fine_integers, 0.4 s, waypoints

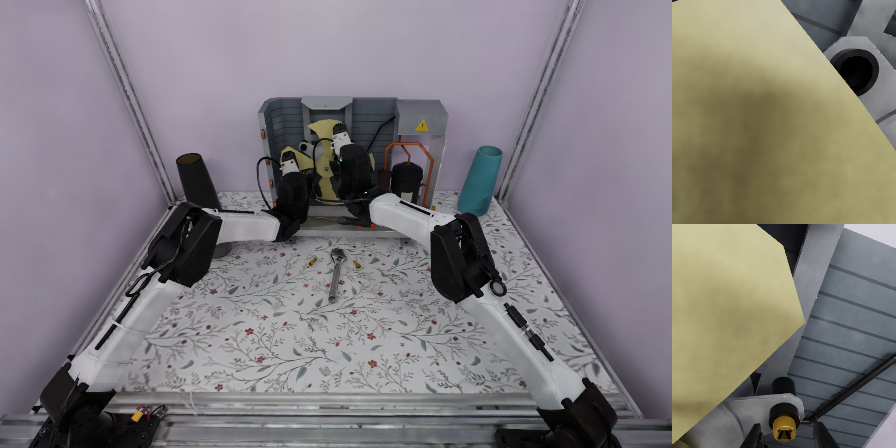R 637 -46 244, 100 -2 4, -3 -95 32, 30. L 639 92 163, 100 0 0, 0 -95 32, 30. Camera -176 -38 661, 77 4 -64, 4 -100 -1
63651,-4594,24416,19937,3113,20673,2967,63902,9168,16277,20399,3342,20444,2956

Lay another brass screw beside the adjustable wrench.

63652,-4592,24515,19942,3170,20736,2452,63904,9111,15893,20483,3340,20374,2490
